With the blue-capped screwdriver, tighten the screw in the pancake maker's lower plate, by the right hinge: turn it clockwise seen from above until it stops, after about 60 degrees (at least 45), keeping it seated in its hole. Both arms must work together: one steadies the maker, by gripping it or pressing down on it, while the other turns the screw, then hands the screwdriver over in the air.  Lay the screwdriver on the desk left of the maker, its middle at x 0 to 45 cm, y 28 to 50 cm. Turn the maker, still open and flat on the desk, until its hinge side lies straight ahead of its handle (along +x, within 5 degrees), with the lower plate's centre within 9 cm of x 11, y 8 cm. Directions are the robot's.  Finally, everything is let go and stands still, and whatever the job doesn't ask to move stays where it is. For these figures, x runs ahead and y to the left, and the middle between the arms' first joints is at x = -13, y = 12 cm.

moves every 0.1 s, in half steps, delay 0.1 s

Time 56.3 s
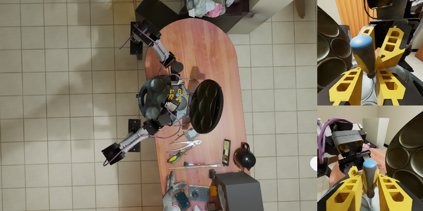C588 R540945270552525582585498447025 L539953266499508400400500501021

R444382542541458488490 L497522494504500504480
R444382544541458488490 L497522494
R444382544541458488490 L497522494
R444382544541458488490 L497522494
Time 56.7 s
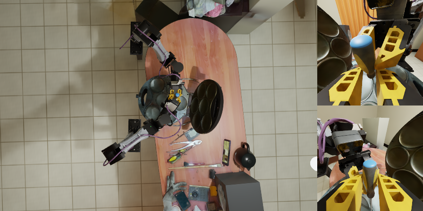C588 R540945270552525582584498447025 L539953266499508400400500501021

R444380544541458488490 L497520494
R444380544541458488490 L497520494
R444380544541458488490 L497520494
R444380544541458488490 L497520494
R444380544541458488490 L497520494
R457406532531468491490 L498512496
R472432523522478494490 L500504498502500502490
R472434523522478494490 L500504498
R485452514512488497490 L500492498
R494468505504496500490 L502480500500500500490
R498472502502498500490 L502478500
R496452504506496497490 L502458502
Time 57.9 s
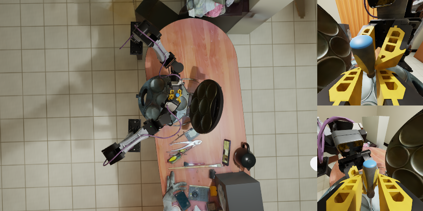C588 R540946269552528581584498446025 L539954265499509400400497501021

R495432507508496497490 L504438504497498494490
R495410509510496495490 L504418504495498492490
R495396509511494493490 L505404506495498490490
R493410509513494493490 L503418506493498489490
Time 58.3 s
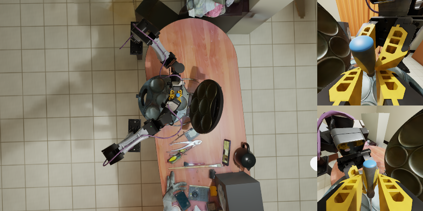C588 R540941269552532579584498446025 L539949265498511401400494501021

R491428509515494492490 L500436504493498489490
R491446509515494492490 L500452504493498489490
R491448509515494492490 L500454504493498487490
R491448509515494492490 L500454504493498487490
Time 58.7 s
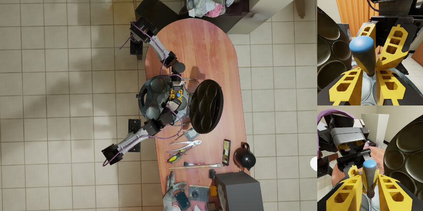C588 R540939269552532579584498446025 L539947265498511401400493501021

R491446509517494492490 L500454504493498487490
R491450509515494492490 L500456504493498487490
R493454507515496492490 L502462502491500487490
R495464507511496493490 L502472502493500489490
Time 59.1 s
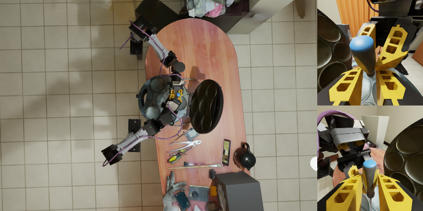C588 R540935269552529580584498446025 L539944266499511401400495501021

R496476504510498495490 L502482500495500492490
R496484504508498497490 L502490500495500494490
R498486504506498497490 L504492500495500494490
R498490504 L502496500
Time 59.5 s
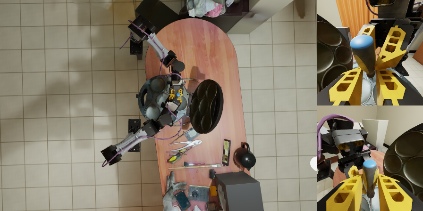C588 R540933269552527581584498446025 L539942266499509400400497501021

R498492504
R498494504
R498496504
R498498504
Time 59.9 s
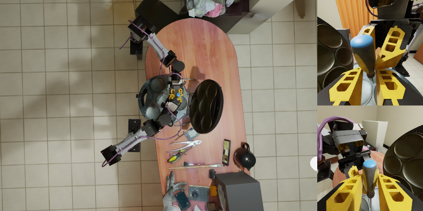C588 R540933269553526581584497446025 L539941266499508400400498501021

R498498504 L502504500
R498500504 L502504500
R498500504 L502506500
R498500504 L500506500
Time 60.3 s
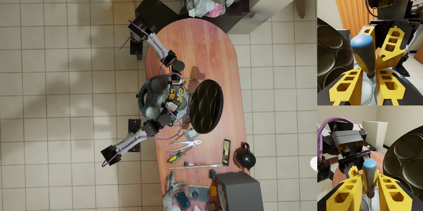C588 R540932269553525581584497446025 L539940266499508400400499501021

R498502504 L500506500
R496502504 L500508498
R498504504 L500508498
R498504502500498502522 L500508498
R496504502500498502521 L500508498
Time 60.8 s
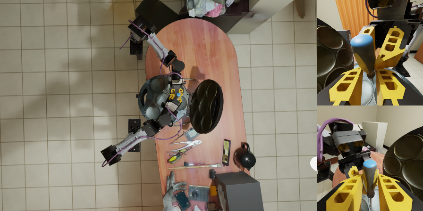C588 R540932269553525581584498446027 L539940266499507400400500501021

R496504502500498502517 L500508498
R500506500 L498518500507500509490
R500506500494498497500 L498520500507500511490
R500506500494498497500 L498520500507500509490
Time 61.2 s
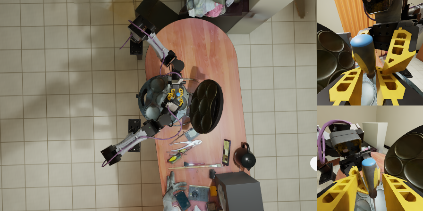C588 R539931270552524582584501446045 L539939266499505400400504501021

R488500481494498497500 L501516530509498511490
R474492462494498499500 L502512558513498513490
R465484447494500499500 L498506583515498513490
R453490452486498501500 L497508595526494516490
R445506467475496507500 L489526592538496520490
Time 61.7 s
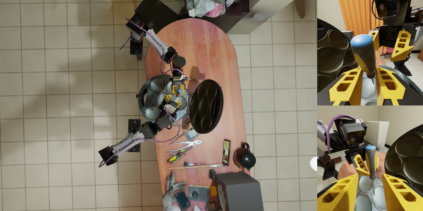C588 R535930265550526582585500448045 L543935275505508400400503495021

R444522483467494511500 L488544586549496527490
R445534489461494512500 L490548583553494531490
R448540487459496512500 L490546585553494533490
R456542482457500510500 L485548588555492533490
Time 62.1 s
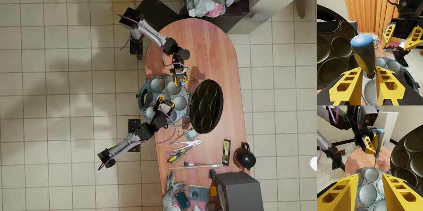C588 R523934266539543581590499457045 L545936287510532406401496488021

R460540482457502508500 L485552590556490535490
R462542482455504508500 L481556592556488535490
R464542481455504508495 L481564592556488535490
R468544481453506509495 L481570590556488535490
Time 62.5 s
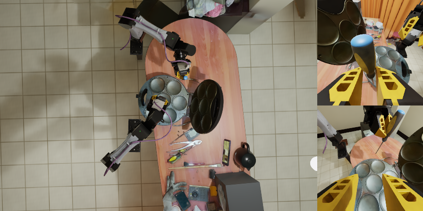C588 R515938268532557576593497464043 L547938298514551415402492479021

R470544479455508508500 L482580586558488537490
R470542477455508508500 L482586584558486539490
R470538477457508508500 L482588582556486539490
R472536477457508508500 L480584584554484537490
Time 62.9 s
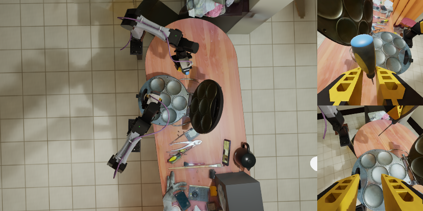C588 R507945269523574563595496470040 L549946308514572432405489469021

R470534477459508508500 L482578584554484535490
R470534477459508508500 L482574584554484535490
R470534479459508508495 L482570584554484535490
R470532479456508506495 L480570586554484535490
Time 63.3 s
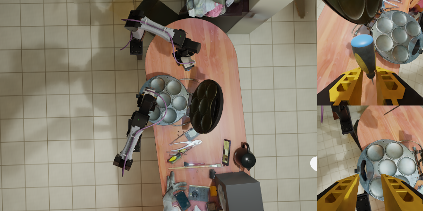C588 R498950270514586549597498475038 L551954318512587452410489459021

R470532479456506506500 L479570589554482535490
R470530477458506504500 L479568589554482535490
R470532477458504504500 L479564589554482537490
R470532477456504504500 L477562589554480537490
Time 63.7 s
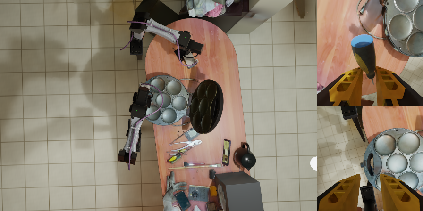C588 R490956271507595532598500480036 L554963327507596474413493450021

R478544480456502504500 L475564591554478537490
R486556481456502504500 L471564593554476537490
R496566480460502504500 L468576584548478534490
R502568482464500506500 L467584574541480530490
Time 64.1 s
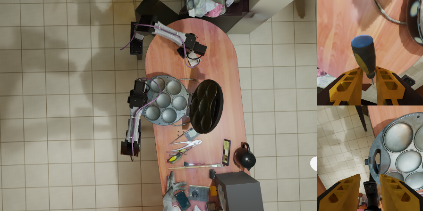C588 R486964272502599514598500482036 L556972337501600496418498443021

R504568481466498505500 L464592566535482529490
R504552480476500504500 L463598556527486528490
R506534477482500502500 L466592546520488524490
R506516479490500499500 L467576537516490521490
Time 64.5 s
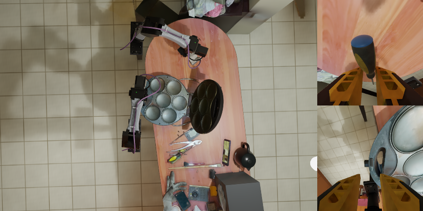C588 R486972272499600504598501482036 L556984342495600507421500439021

R506510479490500499500 L467564531514490519490
R508510479490500499500 L463556532512490519490
R508510479490500499500 L459552532512490519490
R506510479490500499500 L455544531512492521490
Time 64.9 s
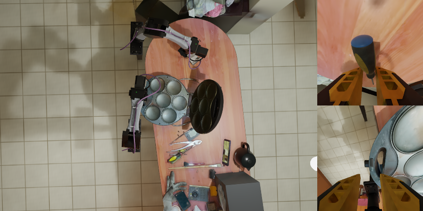C588 R486972272499600504598501482036 L558990343496600509421502438021

R506510481492500499500 L455542529510492521490
R504506483492500499500 L452540527510492523490
R503504488494500499500 L450542527510492523490
R503500490 L449544529510492523490
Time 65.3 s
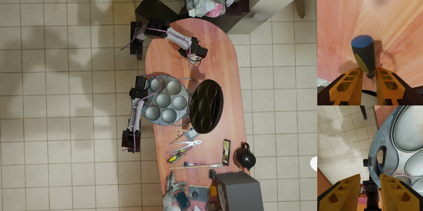C588 R486973271499600502598501482036 L558993343497600509421503438021

R501500492 L447540529510492523490
R501500494 L448534527508492523490
L448530525508492523490
L448528525508492523528
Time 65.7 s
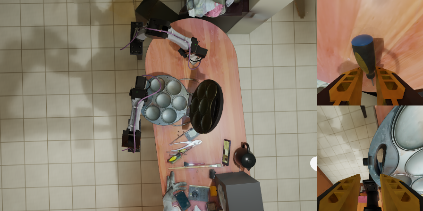C588 R486973270499600500598501482036 L558994343497599510421504438021

L448528525508492523528
L448528525509492525521
L452524523508494523500
L462512518506496518500
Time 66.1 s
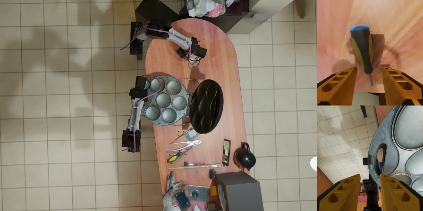C588 R486973270499600500598501482036 L556997345492599511423501436047

L471500511505498512500
L482496506503500508500
L490496503
L496496502
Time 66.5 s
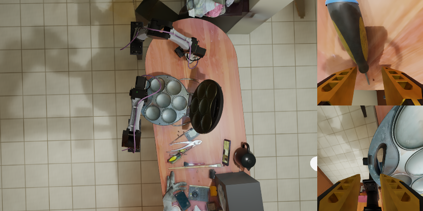C588 R486973270499600500598501482036 L552998346487598513424498436047

hold
hold
L504498500
L504498500
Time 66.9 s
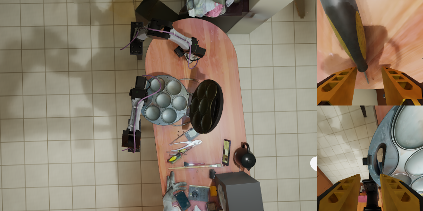C588 R486973270499600500598501482036 L552998346486598513424498436047

L504498500
L504498500
L504498500
L504498500
L504498500
L504498498
L504498498
L504498498
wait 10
R501516506 L502468500500498498500
R501532510500502500500 L502438502
R502544516 L498416502500496496500
R502542522 L491402511497490492516
R503536526506504499500 L480402522495482490516
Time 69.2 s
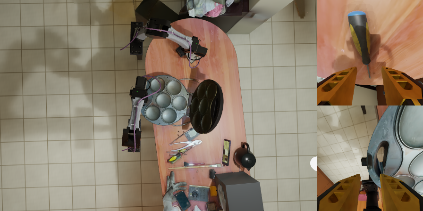C588 R486978269499600497598501482036 L554988346491599512424500435055

R502528524508502499500 L474408527495478492508
R502526522508502499500 L474410527493472491515
R502528520508502499500 L476412522491472491515
R502526520506502499500 L476418520491472491508
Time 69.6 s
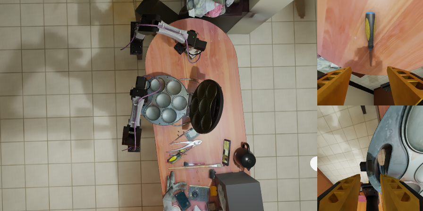C588 R486982269499600498598501482036 L553974350497600509430505429077

R502520520506502499500 L479442514491478493500
R502518520506502499500 L481452508491480495515
R502516518506502499500 L482460504490482497515
R502516516 L486458503489482495507
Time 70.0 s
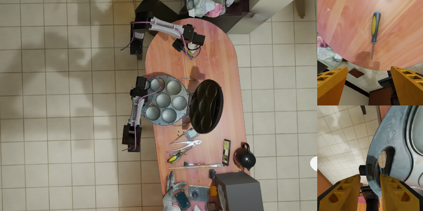C588 R486984270499600498598501482036 L551966354501600508436507423092

R502514516 L488458501489482493500
R501514514 L490464499489484495500
R501512514 L490470497489486495500
R501512514 L491474495490488497500
